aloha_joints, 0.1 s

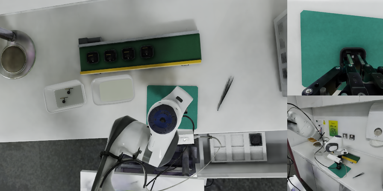R joints 3 3 -21 -133 3 136 -25, 485 -163 33, 0 -1 -100, -8 100 -1, 12. Camera 549 -210 917, -1 17 -99, 0 -99 -17
[0.051, 0.052, -0.374, -2.318, 0.046, 2.366, -0.440, 0.14]

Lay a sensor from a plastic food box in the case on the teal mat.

[0.056, 0.039, -0.377, -2.331, 0.044, 2.368, -0.437, 0.00]
